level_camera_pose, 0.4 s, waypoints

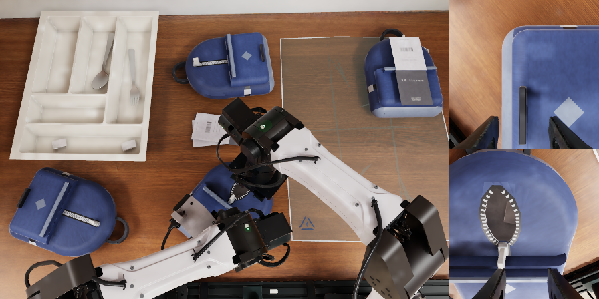R 44 771 176, -11 98 -16, 78 -2 -63, 31. L -56 789 85, -33 91 24, 64 3 77, 36. Camera 896, -2 95 32, 100 2 0
R511693294489598484578498437031 L486697271467591524564503577036

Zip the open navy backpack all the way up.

R505693293488598484577499436032 L485700271467591526563501578037
